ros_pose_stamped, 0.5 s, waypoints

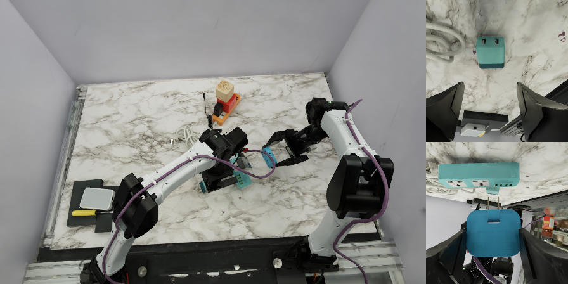R 316 -226 134, -9 59 -81, -93 -34 -15, 65. L 263 -4 79, -1 1 -100, -95 -31 1, 67. Camera -3 -21 889, 45 -1 -89, -6 -100 -1
right_pose: {position: {x: 0.3161, y: -0.2257, z: 0.1341}, orientation: {x: -0.792, y: 0.524, z: 0.208, w: 0.232}}
right_gripper: {position: 0.0649}
left_pose: {position: {x: 0.2632, y: -0.0044, z: 0.0790}, orientation: {x: 0.809, y: -0.588, z: -0.005, w: 0.000}}
left_gripper: {position: 0.0670}

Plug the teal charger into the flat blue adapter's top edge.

right_pose: {position: {x: 0.3170, y: -0.2258, z: 0.1338}, orientation: {x: -0.793, y: 0.524, z: 0.206, w: 0.233}}
right_gripper: {position: 0.0233}
left_pose: {position: {x: 0.2632, y: -0.0029, z: 0.0449}, orientation: {x: 0.809, y: -0.588, z: -0.005, w: 0.001}}
left_gripper: {position: 0.0678}
